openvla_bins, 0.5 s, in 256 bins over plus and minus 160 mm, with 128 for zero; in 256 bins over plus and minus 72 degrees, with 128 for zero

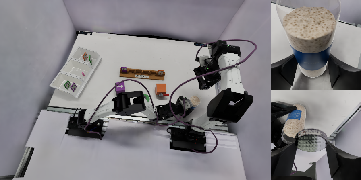R 388 -27 808, -1 42 91, 95 -29 14, 58. L 341 99 914, 93 -31 22, 38 83 -42, 59. Camera 891, 2 -47 -88

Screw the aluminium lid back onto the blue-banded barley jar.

115 158 142 127 126 125 51 128 128 128 128 128 128 57
